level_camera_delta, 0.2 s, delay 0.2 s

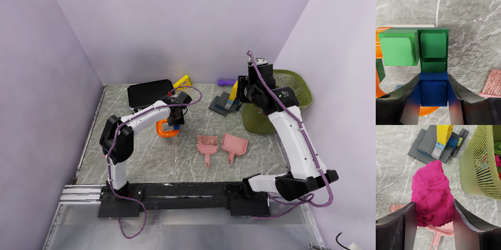R 251 513 464, 9 58 81, 100 -6 -7, 42. L -49 754 464, -4 90 43, 99 -2 14, 32. Camera 858, 2 86 52, 100 -2 0

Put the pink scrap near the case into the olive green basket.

R550450517509506505458 L548515500498519502468
